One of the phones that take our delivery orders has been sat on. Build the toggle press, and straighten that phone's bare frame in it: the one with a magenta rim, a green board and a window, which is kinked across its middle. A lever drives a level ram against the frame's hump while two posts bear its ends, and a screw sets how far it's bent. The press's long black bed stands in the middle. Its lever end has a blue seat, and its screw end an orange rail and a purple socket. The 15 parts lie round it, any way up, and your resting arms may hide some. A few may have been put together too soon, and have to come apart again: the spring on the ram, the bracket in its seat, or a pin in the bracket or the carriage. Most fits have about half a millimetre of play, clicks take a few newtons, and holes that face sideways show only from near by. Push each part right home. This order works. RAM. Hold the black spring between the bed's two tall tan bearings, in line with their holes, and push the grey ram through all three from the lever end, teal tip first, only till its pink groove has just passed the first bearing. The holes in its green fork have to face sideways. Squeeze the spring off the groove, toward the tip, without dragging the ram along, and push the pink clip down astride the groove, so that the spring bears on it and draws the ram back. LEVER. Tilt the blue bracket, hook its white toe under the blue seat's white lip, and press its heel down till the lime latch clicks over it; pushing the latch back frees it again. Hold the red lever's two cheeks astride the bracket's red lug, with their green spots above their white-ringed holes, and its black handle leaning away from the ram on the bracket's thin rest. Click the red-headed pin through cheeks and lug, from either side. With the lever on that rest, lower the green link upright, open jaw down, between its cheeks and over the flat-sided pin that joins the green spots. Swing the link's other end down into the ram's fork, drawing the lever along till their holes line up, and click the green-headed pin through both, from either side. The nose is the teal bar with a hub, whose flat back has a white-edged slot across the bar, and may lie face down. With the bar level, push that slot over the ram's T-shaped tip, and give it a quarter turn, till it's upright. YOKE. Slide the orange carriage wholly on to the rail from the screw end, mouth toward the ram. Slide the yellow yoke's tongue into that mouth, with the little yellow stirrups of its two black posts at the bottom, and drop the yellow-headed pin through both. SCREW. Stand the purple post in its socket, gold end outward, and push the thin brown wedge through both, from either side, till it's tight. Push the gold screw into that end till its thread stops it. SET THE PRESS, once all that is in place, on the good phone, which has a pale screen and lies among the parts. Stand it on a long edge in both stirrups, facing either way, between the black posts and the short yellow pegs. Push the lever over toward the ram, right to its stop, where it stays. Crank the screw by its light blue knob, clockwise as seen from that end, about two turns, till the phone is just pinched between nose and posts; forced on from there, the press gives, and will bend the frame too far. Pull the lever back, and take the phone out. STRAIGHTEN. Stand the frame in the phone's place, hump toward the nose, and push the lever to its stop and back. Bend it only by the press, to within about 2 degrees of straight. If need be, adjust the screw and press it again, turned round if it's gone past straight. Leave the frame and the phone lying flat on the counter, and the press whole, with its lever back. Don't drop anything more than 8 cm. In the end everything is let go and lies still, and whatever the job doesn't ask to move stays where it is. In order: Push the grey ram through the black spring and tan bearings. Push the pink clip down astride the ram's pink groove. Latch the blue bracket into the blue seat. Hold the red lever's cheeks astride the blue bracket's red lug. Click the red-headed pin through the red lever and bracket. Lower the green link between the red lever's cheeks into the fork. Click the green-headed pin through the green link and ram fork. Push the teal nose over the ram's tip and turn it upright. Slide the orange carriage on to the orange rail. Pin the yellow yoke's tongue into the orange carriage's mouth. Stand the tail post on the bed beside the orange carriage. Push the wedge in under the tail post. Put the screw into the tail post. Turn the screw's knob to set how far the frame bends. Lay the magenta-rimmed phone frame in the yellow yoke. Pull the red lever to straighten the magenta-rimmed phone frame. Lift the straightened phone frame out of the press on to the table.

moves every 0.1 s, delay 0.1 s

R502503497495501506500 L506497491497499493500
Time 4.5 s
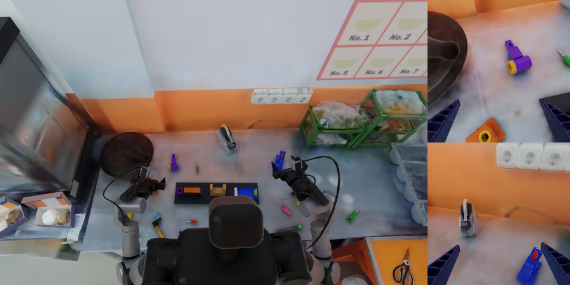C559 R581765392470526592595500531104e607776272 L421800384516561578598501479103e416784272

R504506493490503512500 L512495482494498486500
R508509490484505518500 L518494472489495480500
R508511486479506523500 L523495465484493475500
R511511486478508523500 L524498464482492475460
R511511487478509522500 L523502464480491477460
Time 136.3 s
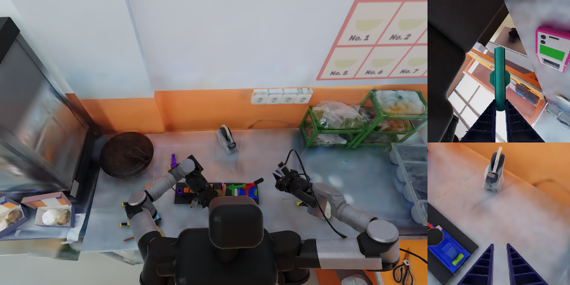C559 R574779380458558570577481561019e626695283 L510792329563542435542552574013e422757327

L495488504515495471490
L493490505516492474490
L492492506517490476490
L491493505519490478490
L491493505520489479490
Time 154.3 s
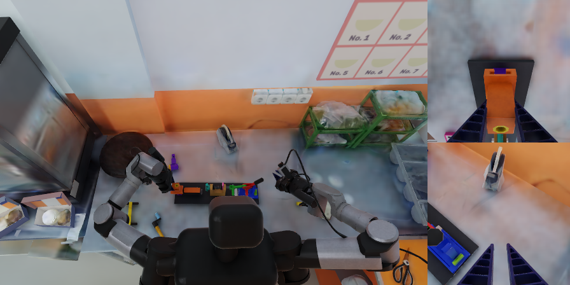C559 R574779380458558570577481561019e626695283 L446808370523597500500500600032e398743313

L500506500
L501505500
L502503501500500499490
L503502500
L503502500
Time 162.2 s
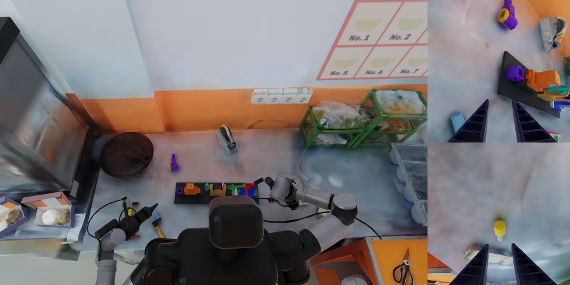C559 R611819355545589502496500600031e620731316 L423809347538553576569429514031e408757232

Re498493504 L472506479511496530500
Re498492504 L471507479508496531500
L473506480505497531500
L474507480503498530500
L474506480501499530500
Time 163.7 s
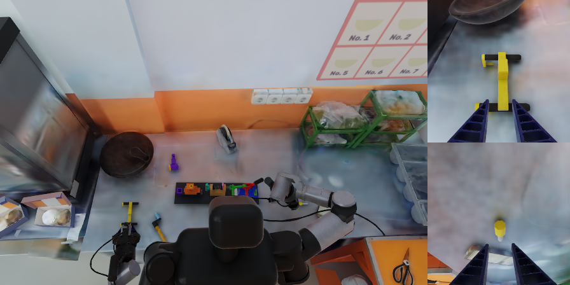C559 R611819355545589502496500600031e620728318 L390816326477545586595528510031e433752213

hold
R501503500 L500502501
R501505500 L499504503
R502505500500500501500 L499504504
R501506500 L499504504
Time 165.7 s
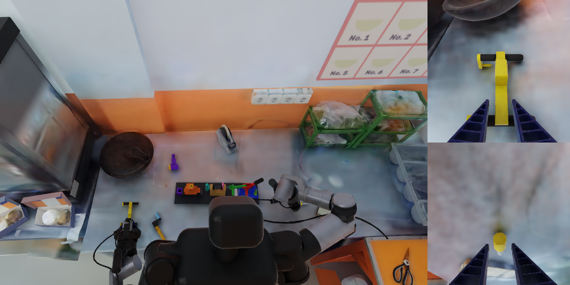C559 R614827355542591502496500600031e621729316 L388822333477546586595528510031e431760218

R502505500 L499503504
R502506499 L498503505
R501505500 L498503505
R501505500 L498503505
R502505500 L498503505
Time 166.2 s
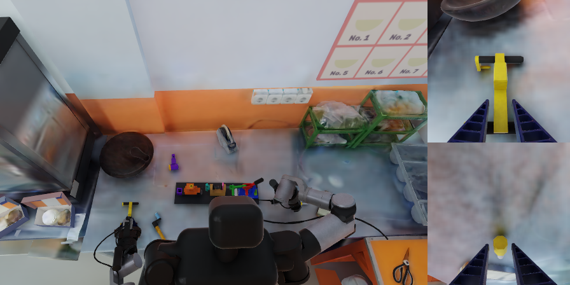C559 R615829355542591502496500600031e621730316 L388824335478546586595528510031e430762220

R502505499 L498503505
R501503499 L499502503
R499502499
hold
hold
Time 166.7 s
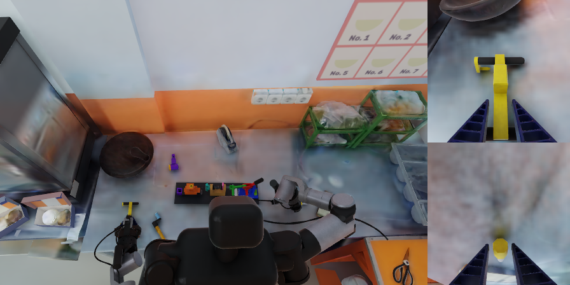C559 R616830355542591502496500600031e621731316 L388824336477546586595528510031e430764221

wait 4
R500500500500500500469 L500500500501500500469
R500500500500500500469 L500500500501500500469
R500500500500500500483 L500501499500501500483
R500500500500500500484 L500501499500501500485
R500500500500500500484 L500501499500500501485
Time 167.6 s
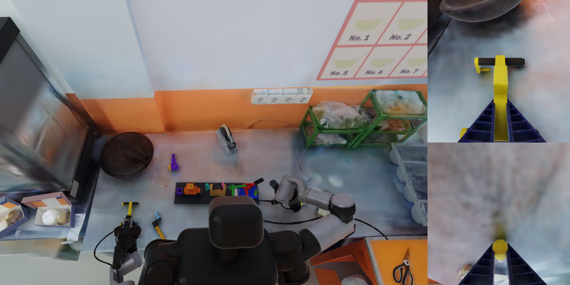C559 R616831355542591502496500600017e621731316 L388824336478545587595528510015e429764221

L500501499500500500485e503502500
hold
hold
hold
hold
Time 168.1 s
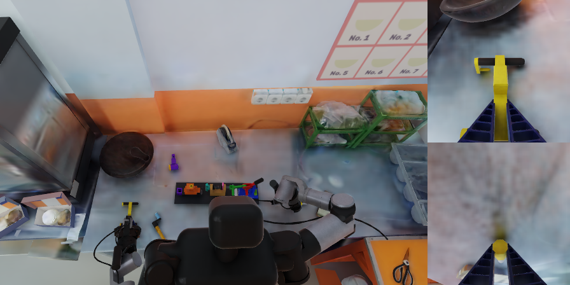C559 R616831355542591502496500600017e621730316 L388824336478545587595528510015e430764221

hold
R500495500 L500494500
R500489500 L500488500
R501484501 L503480503503497497490
R500483502 L505475507506494493490
R500486501 L512479516513490485490
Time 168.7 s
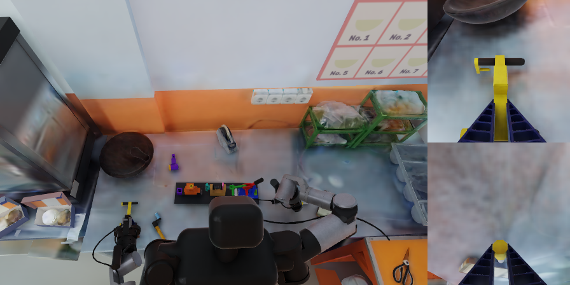C559 R616827355542591502496500600017e621728315 L388820336477545586596523514015e434765221

R500490501 L518483523518488480490
R500494501 L529484528520490476490
R500497501 L534480531520493475490
L541477532520497475490e499504504
L545475532520500474490e486499500
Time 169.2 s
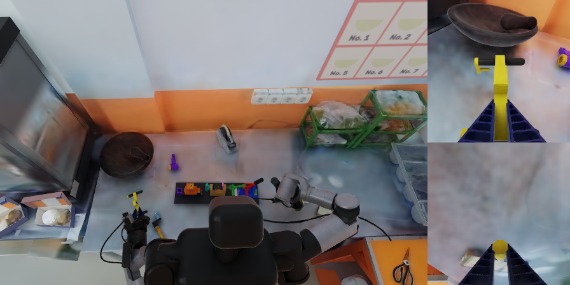C559 R616824355542591502496500600017e622726315 L401812348477528593592476531015e445773225

L551477527516504474490
L552477526515506475490
L555476524513508475490e448490507
L559482519510511475490e457495515
L558479517509512475490
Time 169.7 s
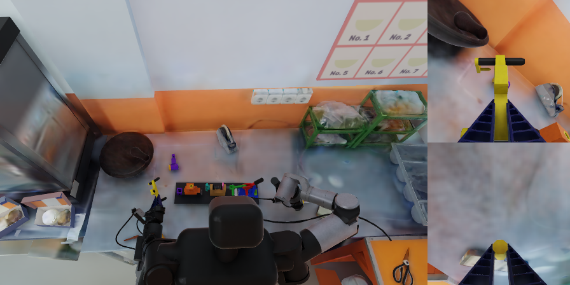C559 R616823355542591502496500600017e622726315 L429802360495511599569428511015e428770227

L559482515507513476490
L554485511504513478490
L549488509502513481490
L546491507500513482490
L547493505498514482490
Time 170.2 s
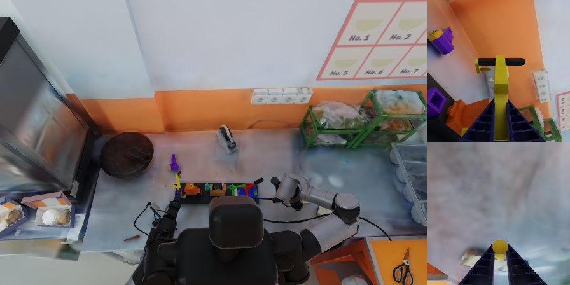C559 R616823355542591502496500600017e622726315 L457795365521501598533406494015e413771240

L548495504496515483490
L549497504495515482490
L539508503496512486490
L527518502497509492490
L513522502498505497490
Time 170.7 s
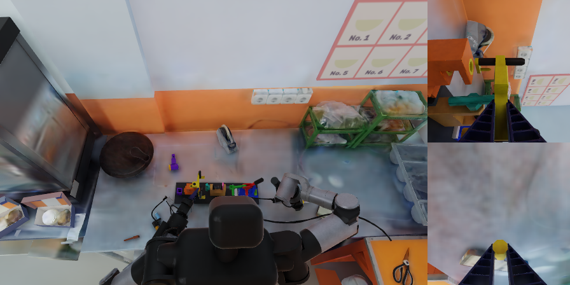C559 R616823355542591502496500600017e622726315 L480796365545500589502400499015e406773255

L503520502
L499516502
L499512502
L498504503
L499499503
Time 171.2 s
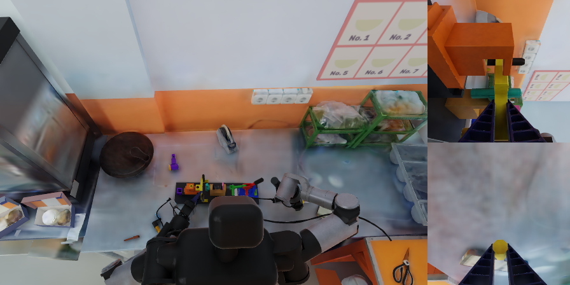C559 R616823355542591502496500600017e622726315 L483805365548500588500400500015e405774262

L499497503
L499497503
L499497503
L499497503
L499498502
L499498502
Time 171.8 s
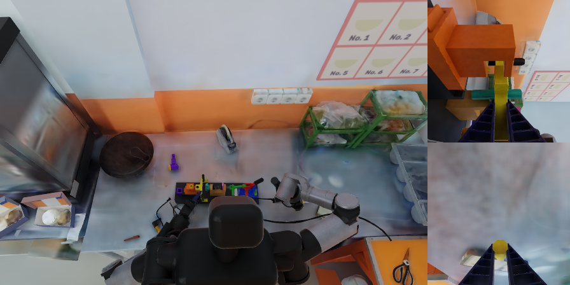C559 R616823355542591502496500600017e622726315 L482805365547500588500400500015e405774262

L500499501
hold
hold
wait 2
L499502500
L497504501
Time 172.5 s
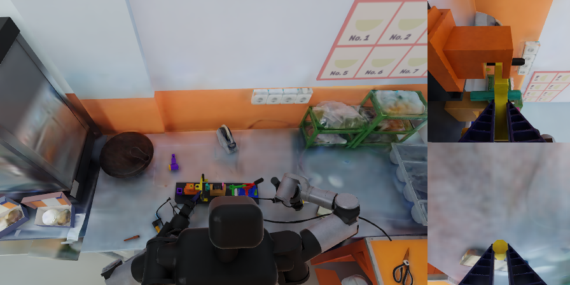C559 R616823355542591502496500600017e622726315 L482805365547500588500400500015e405774263

L497504501
L497505501
L497505500
L497505500
L498503500
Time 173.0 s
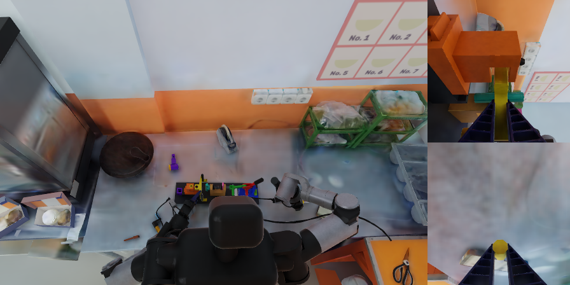C559 R616823355542591502496500600017e622726315 L481806366547500588500400500015e404774264

hold
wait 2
L498501500
L496500500
L496500500
L496500500
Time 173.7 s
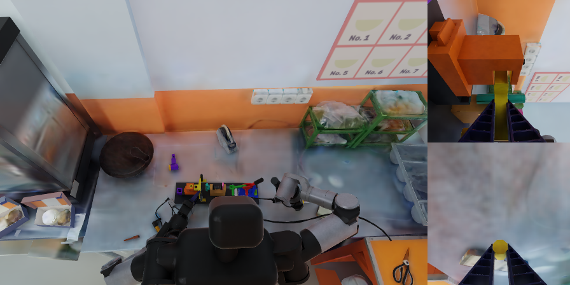C559 R616823355542591502496500600017e622726315 L480807366547500588500400500015e404773264

L496500500
L496500500
L495500500
L494500500
L495501500
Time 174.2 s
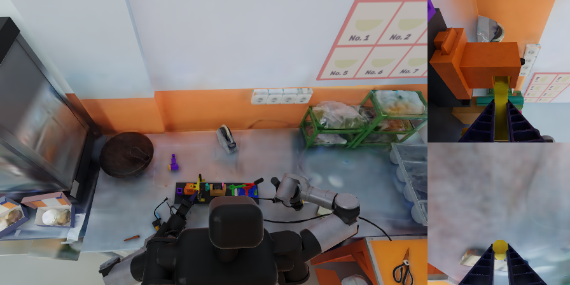C559 R616823355542591502496500600017e622726315 L478807366547500588500400500015e402772265

L496501500
L495501500
L495501499
L495501499
L494501499
